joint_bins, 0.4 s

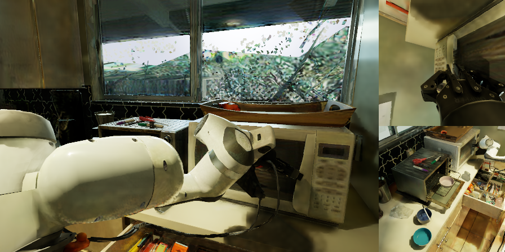R joints -79 73 74 -68 -121 143 63, 720 -592 171, 58 -64 -50, 74 67 -1, 22. Camera 32 -610 437, 86 48 -18, 49 -87 -1

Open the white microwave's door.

128 128 128 127 128 128 128 64
